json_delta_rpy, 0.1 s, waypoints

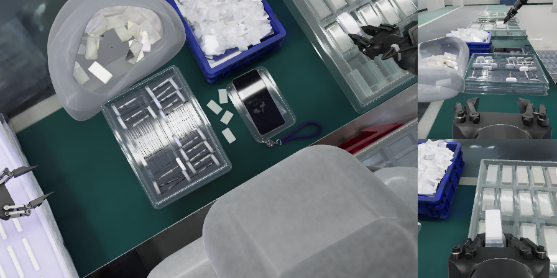R 319 -525 117, 64 5 -77, 9 -100 0, 31. L 377 301 153, 1 -89 -46, -100 -1 0, 70. Camera 103 22 1336, 14 -8 -99, -51 -86 0

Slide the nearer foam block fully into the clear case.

{"right": {"position": {"x": -1.1, "y": -29.5, "z": -8.0}, "rotation": {"roll": -0.2, "pitch": 0.1, "yaw": -3.1}, "grip": 0.23}, "left": {"position": {"x": 0.2, "y": 0.1, "z": 0.5}, "rotation": {"roll": -0.2, "pitch": 0.1, "yaw": -0.2}, "grip": 0.79}}
